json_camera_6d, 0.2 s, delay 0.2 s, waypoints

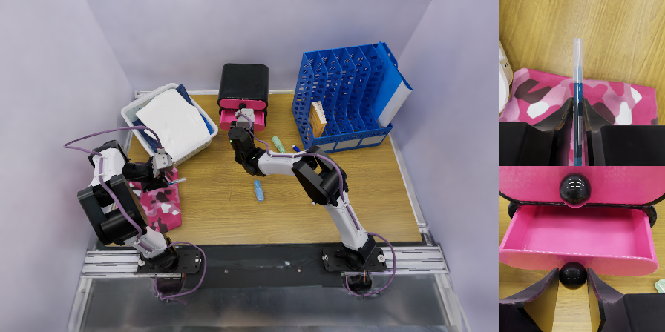R -30 -146 1064, -5 -75 66, 100 -2 5, 30. L -289 59 951, 68 15 72, 32 82 -47, 10. Camera 962, 0 -49 -87
{"right": {"position": [-0.030, -0.146, 1.064], "rotation": [0.029, -0.658, -0.752, 0.998, -0.017, 0.053], "gripper": 0.030}, "left": {"position": [-0.289, 0.059, 0.951], "rotation": [0.661, -0.551, -0.510, 0.321, 0.822, -0.471], "gripper": 0.010}}

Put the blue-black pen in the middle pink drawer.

{"right": {"position": [-0.022, -0.081, 1.037], "rotation": [0.005, -0.691, -0.723, 0.999, 0.034, -0.025], "gripper": 0.017}, "left": {"position": [-0.289, 0.059, 0.952], "rotation": [0.660, -0.548, -0.514, 0.318, 0.824, -0.470], "gripper": 0.001}}
